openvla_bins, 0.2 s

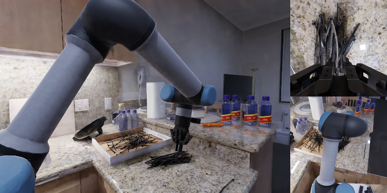R 163 250 686, -17 98 -5, 52 5 -85, 12. Camera 365, -2 -100 -7

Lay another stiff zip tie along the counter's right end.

128 128 128 128 128 128 36
